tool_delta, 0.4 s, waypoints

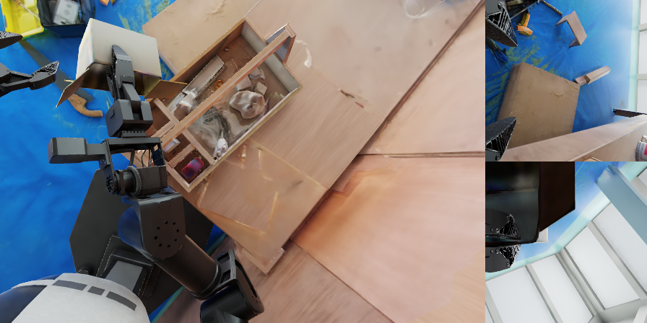R -143 548 207, -21 18 96, 52 -81 27, 4. L -351 724 268, 47 59 66, 81 0 -58, 92. Camera 859, 19 98 -1, 98 -19 0

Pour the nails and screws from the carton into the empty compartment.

R494485500501500498497
